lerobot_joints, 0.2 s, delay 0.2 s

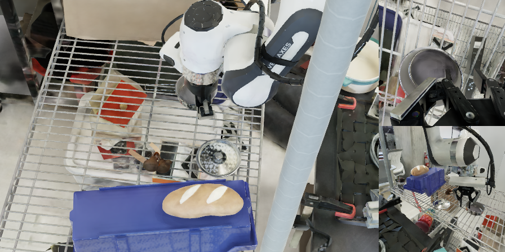R joints -4 42 -2 -112 -15 156 -13, 603 -69 22, 2 -12 -99, -36 93 -12, 41. Camera 478 701 1130, 11 -54 -84, -98 -20 0
{"j1.pos": -3.8, "j2.pos": 42.2, "j3.pos": -1.8, "j4.pos": -112.3, "j5.pos": -14.5, "j6.pos": 156.1, "j7.pos": -12.8, "grip.pos": 46}

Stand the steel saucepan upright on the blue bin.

{"j1.pos": -2.5, "j2.pos": 42.6, "j3.pos": -3.1, "j4.pos": -112.4, "j5.pos": -15.1, "j6.pos": 157.9, "j7.pos": -11.0, "grip.pos": 0}
